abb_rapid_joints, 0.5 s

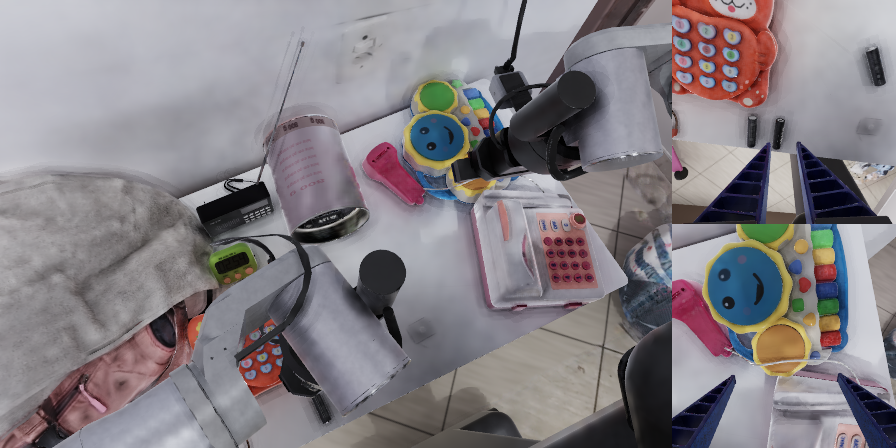R joints -96 -66 67 -114 -87 87 -5, 398 -159 97, 31 -4 -95, -21 -98 -3, 103. L joints 70 137 96 -135 110 78 2, 245 174 92, 3 -1 -100, 20 -98 1, 26. Camera 186 199 746, 33 -15 -93, -42 -91 0
T_ROB_R: MoveAbsJ [-96.1,-66.4,67.4,-114.2,-87.1,86.9,-4.8], vmax, fine, tool0;
T_ROB_R: g_MoveTo 103.3;
T_ROB_L: MoveAbsJ [69.7,136.9,96.1,-135.3,110.1,78.2,1.8], vmax, fine, tool0;
T_ROB_L: g_MoveTo 26.5;

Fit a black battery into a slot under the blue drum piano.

T_ROB_R: g_MoveTo 103.4;
T_ROB_L: MoveAbsJ [68.3,143.8,95.0,-132.7,106.1,77.4,-9.4], vmax, fine, tool0;
T_ROB_L: g_MoveTo 28.0;
